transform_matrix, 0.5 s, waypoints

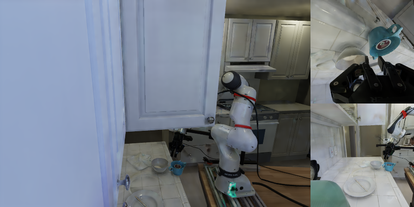R 314 -186 106, 29 57 -77, -71 67 23, 30. Camera 411 880 770, 3 -97 -25, -100 -3 0
matrix: -0.646 -0.706 0.292 0.314 -0.479 0.672 0.565 -0.186 -0.595 0.225 -0.771 0.106; gripper: 0.030

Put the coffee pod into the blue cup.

matrix: -0.639 -0.706 0.305 0.321 -0.486 0.678 0.551 -0.169 -0.596 0.204 -0.777 0.060
